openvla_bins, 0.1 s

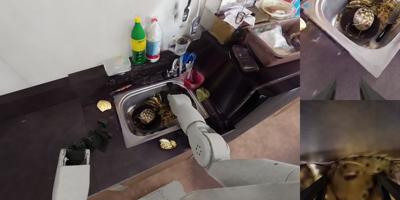R 132 -18 1119, -12 1 99, 99 -7 12, 69. L -201 170 722, 30 -9 95, 89 39 -25, 32. Base. Head -24 58. Camera 832, 0 -54 -84

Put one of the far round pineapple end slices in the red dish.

129 128 128 129 128 129 184 128 128 128 128 128 128 90 128 128 128 128 128
